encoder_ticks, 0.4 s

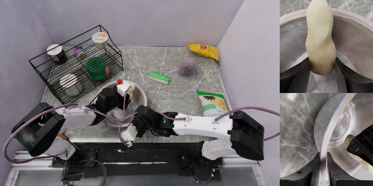R joints 66 81 44 -13 -2 -71, 168 12 101, 24 61 -76, 59 53 61, 15. L joints -38 87 29 32 2 1, 304 60 87, 69 -59 -43, -65 -76 1, 45. Camera -123 8 861, 51 -2 -86, -1 -100 2
2794,2970,2543,1904,2028,1246,15,1612,3039,2381,2415,2068,2054,45

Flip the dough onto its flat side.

2794,2970,2543,1904,2028,1246,7,1612,3040,2384,2465,2072,2055,43
